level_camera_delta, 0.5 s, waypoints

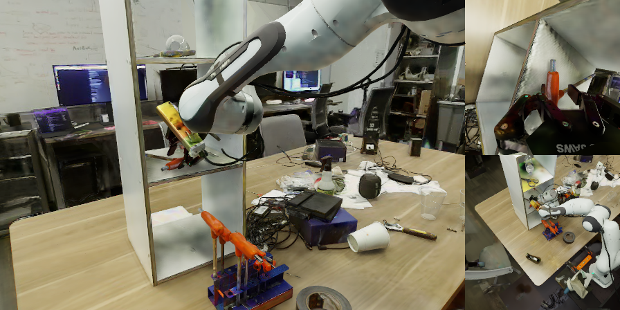R -161 253 799, -50 79 36, -65 -61 45, 43. Camera 596, 0 29 96, 100 1 0

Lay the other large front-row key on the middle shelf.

R522476479499501500501
